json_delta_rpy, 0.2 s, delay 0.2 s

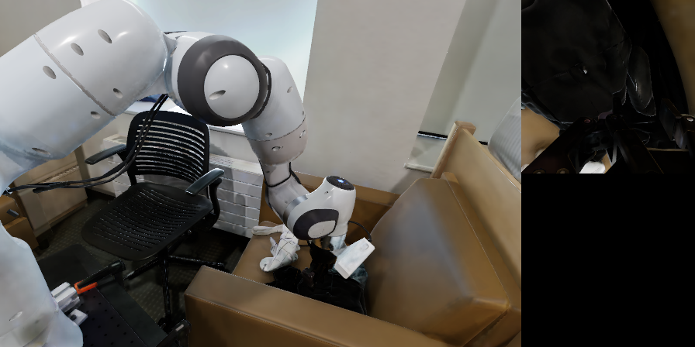R 575 -243 151, 0 0 -100, -99 14 0, 41. Camera 16 -425 818, 70 52 -49, 62 -78 6

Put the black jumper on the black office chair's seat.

{"arm": {"position": {"x": 1.2, "y": -1.2, "z": -3.0}, "rotation": {"roll": -0.2, "pitch": 0.2, "yaw": 0.7}}}
